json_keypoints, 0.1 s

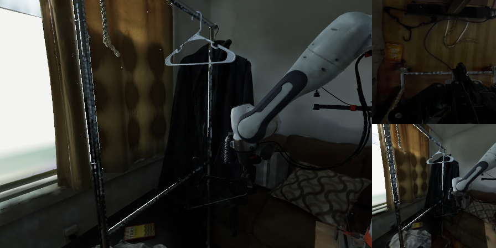R 378 -101 436, -19 1 -98, -4 100 2, 6. Camera 185 595 838, 59 -78 -19, -80 -60 -1
{"arm": {"points": [400.4, -102.9, 553.6, 378.5, -114.1, 435.4, 377.4, -88.1, 436.0]}}

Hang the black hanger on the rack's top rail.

{"arm": {"points": [405.6, -62.6, 626.1, 367.1, -74.2, 512.6, 366.2, -54.2, 512.6]}}
